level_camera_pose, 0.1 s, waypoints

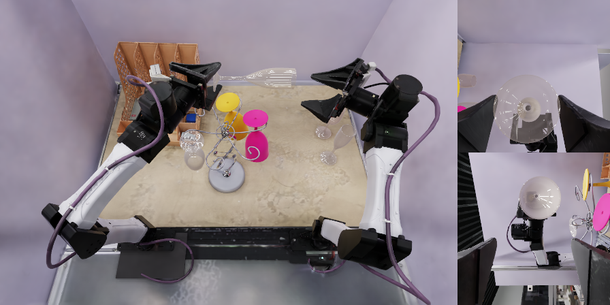R 209 478 445, -82 0 58, -1 100 -3, 88. L -38 482 495, 44 2 90, 2 -100 1, 70. Camera 951, 0 87 49, 100 0 0
R552619361418500558499600497088 L490620374544502590502400501070

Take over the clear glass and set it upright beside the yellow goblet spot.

R547621362419501559499600497089 L490620374544502590503400501029
